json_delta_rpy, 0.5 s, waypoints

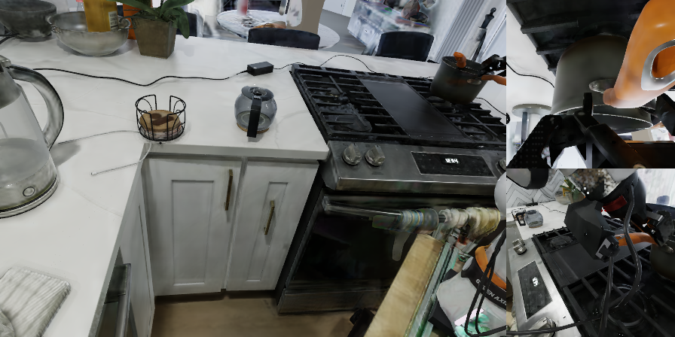R 233 -699 176, 44 -53 -72, 78 62 2, 60. Camera 209 635 461, 45 -64 -62, -74 -66 14

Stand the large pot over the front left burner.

{"arm": {"position": {"x": -3.7, "y": -3.3, "z": -15.3}, "rotation": {"roll": -0.8, "pitch": 1.0, "yaw": -1.0}, "grip": 0.70}}
